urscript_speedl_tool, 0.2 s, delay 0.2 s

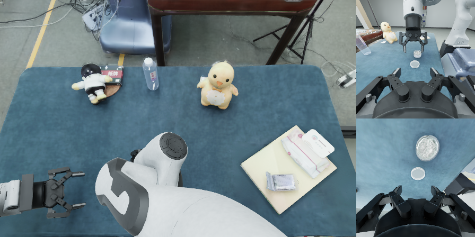R -151 755 106, -44 90 -8, 20 1 -98, 85. L -302 722 63, 87 47 18, 20 0 -98, 85. Camera 851, 0 92 39, 100 0 0

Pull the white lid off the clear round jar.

speedl(in_tool([0.001, 0.002, 0.006, -0.03, 0.00, 0.00]), a=5) # right
rq_move(1) # right
speedl(in_tool([0.000, 0.000, 0.000, 0.00, 0.00, 0.00]), a=5) # left
rq_move(0) # left
